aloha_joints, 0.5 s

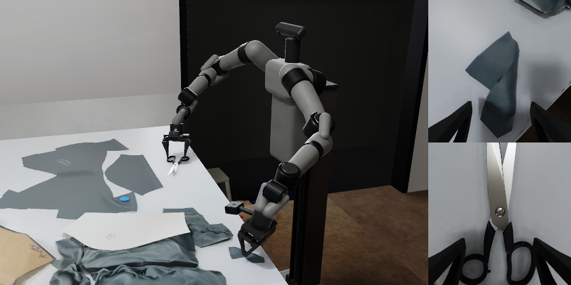R joints -39 62 -52 -120 21 55 -38, 453 -188 36, 12 23 -97, 91 -42 1, 68. L joints -20 59 1 -59 -11 -2 -81, 472 565 30, 16 -25 -96, -83 -56 1, 60. Torso joints 695. Base. Camera 1035 1677 806, -35 -87 -34, -93 37 0
[-0.344, 1.025, 0.019, -1.036, -0.193, -0.029, -1.419, 0.67, -0.675, 1.090, -0.916, -2.086, 0.359, 0.964, -0.655, 0.75, 0.695, 0.000, 0.000, 0.000]

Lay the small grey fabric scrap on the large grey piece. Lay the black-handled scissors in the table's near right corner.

[-0.380, 0.967, 0.026, -0.940, -0.250, -0.082, -1.410, 0.66, -0.655, 1.076, -0.920, -2.064, 0.342, 0.947, -0.654, 0.75, 0.695, 0.000, 0.000, 0.000]
